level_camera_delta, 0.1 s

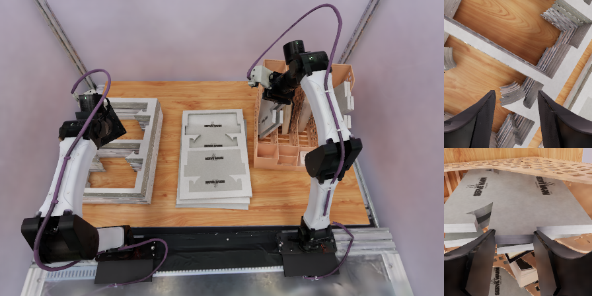R 200 680 595, -34 87 36, 11 -35 93, 40. L -347 718 460, -22 76 61, 86 -15 49, 40. Camera 936, 1 87 49, 100 -2 0

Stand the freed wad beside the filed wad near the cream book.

R502512501493498503490 L500500500500500500500
